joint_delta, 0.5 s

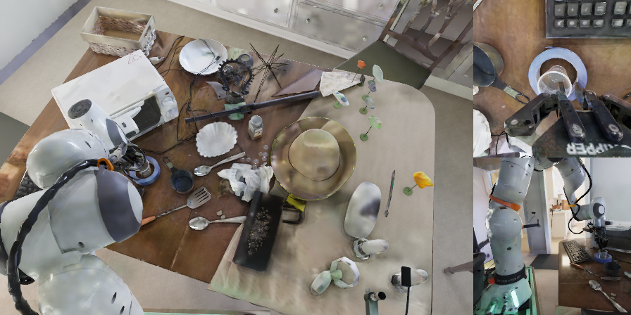R joints 17 25 3 -118 -15 141 41, 555 180 54, 2 -14 -99, 18 97 -14, 25. Camera 82 -193 1038, 46 1 -89, 3 -100 0

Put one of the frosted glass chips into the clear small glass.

R448369505395535484337506
